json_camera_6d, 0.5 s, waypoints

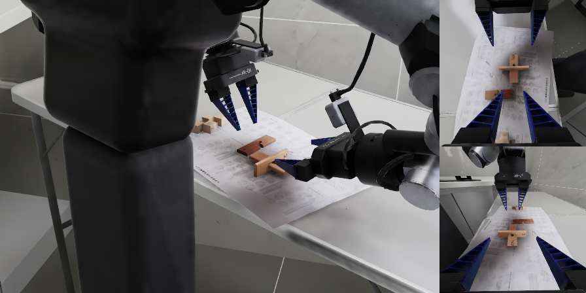R 144 8 1237, -69 -14 71, 71 -34 62, 103. L 52 -48 1313, 37 93 6, -71 33 -62, 46. Camera 643, 0 -89 -46
{"right": {"position": [0.144, 0.008, 1.237], "rotation": [-0.159, -0.930, -0.331, 0.710, -0.341, 0.616], "gripper": 0.103}, "left": {"position": [0.052, -0.048, 1.313], "rotation": [0.597, -0.192, -0.779, -0.710, 0.326, -0.624], "gripper": 0.046}}

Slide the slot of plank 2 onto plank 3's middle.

{"right": {"position": [0.142, 0.008, 1.237], "rotation": [-0.155, -0.931, -0.331, 0.708, -0.338, 0.620], "gripper": 0.103}, "left": {"position": [0.051, -0.048, 1.313], "rotation": [0.598, -0.190, -0.779, -0.710, 0.326, -0.624], "gripper": 0.046}}
